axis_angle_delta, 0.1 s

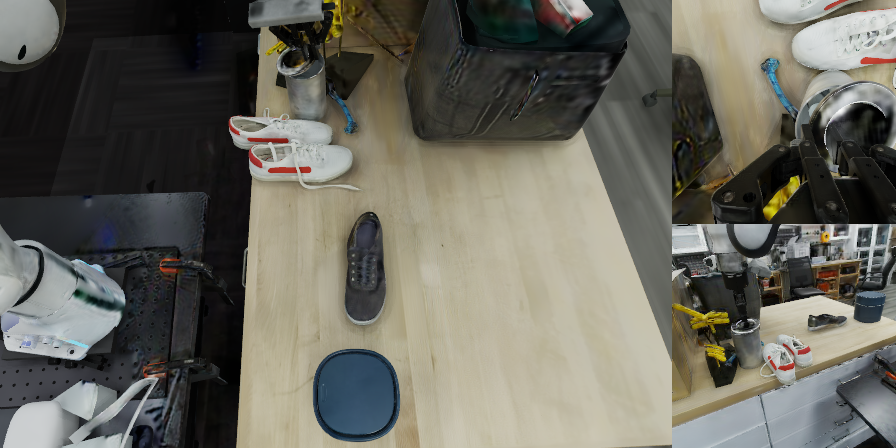R 467 491 189, 20 -4 -98, -97 16 -20, 19. Camera 481 -261 845, 2 46 -89, 100 -6 -1

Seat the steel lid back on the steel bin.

position: 0.5 0.5 1.8; rotation: 0.27 -0.77 -0.58 0.8; gripper: 0.0
